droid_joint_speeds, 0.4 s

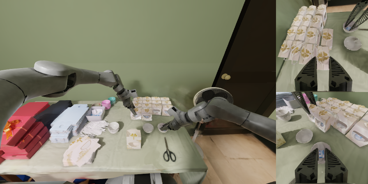R joints -44 -66 -36 -118 59 -57 9, 389 -164 27, 42 41 -81, 70 -71 0, 29. L joints -23 27 114 -63 -52 25 -45, 521 53 75, 19 -38 -91, -98 -15 -14, 56. Base. Camera -127 24 599, 89 0 -46, 0 -100 0

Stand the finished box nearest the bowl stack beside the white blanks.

[0.01, -0.05, 0.08, -0.07, 0.13, -0.07, -0.01, 0.76, -0.05, 0.03, 0.00, -0.07, 0.00, 0.05, -0.01, 0.56, 0.000, 0.000, 0.000]
